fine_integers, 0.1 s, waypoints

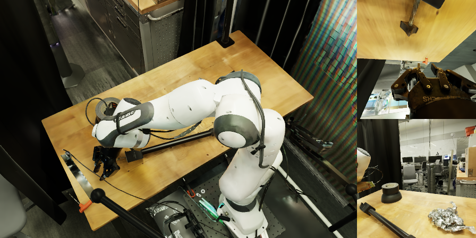R 311 461 93, -19 59 -79, -97 -25 5, 38. Camera -265 427 1210, 49 -27 -83, -47 -88 0
31109,46057,9253,-20933,16571,7697,3798

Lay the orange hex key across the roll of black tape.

28751,48646,7645,-21273,14866,8303,3779
